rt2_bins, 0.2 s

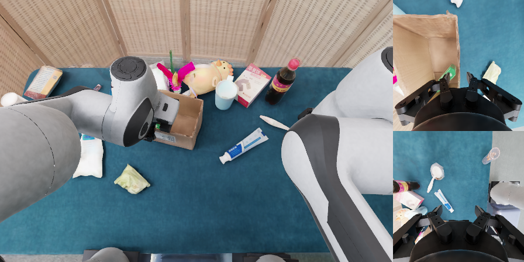R 326 -252 306, -3 -1 -100, -100 1 3, 85. L 434 134 137, 0 0 -100, -97 22 0, 46. Camera 157 -7 858, 36 1 -93, 4 -100 1

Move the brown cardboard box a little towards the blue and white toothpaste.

0 128 128 128 128 128 128 0 129 128 122 128 128 128 117
